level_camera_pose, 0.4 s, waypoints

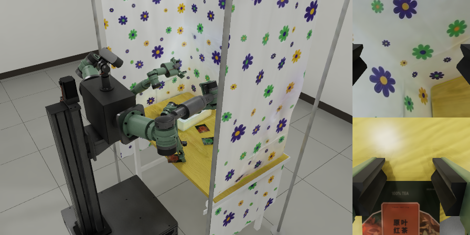R 43 1278 1436, 31 95 2, 11 -1 -99, 43. L 44 919 1965, 59 23 77, 49 66 -57, 75. Camera 1293, 0 56 83, 100 0 0
R511819609531595502511499401043 L511730741559523577549566443075

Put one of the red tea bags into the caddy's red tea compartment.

L510746718572545553497579439075
